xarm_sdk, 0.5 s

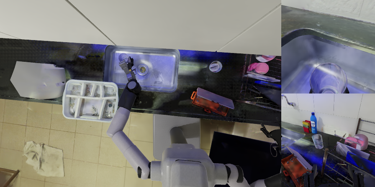R 260 -427 387, 89 37 -26, 39 -92 0, 70. L 651 401 52, 77 33 -55, 40 -92 0, 70. Camera 436 117 1442, -2 12 -99, -1 -99 -12
right.set_servo_cartesian([259.6, -426.8, 387.3, -179.8, -75.1, 22.5])
right.set_gripper_position(850)
left.set_servo_cartesian([650.8, 400.7, 51.9, 179.8, -56.6, 23.6])
left.set_gripper_position(843)

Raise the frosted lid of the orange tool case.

left.set_servo_cartesian([634.0, 393.7, 88.8, 179.6, -57.2, 23.9])
left.set_gripper_position(850)
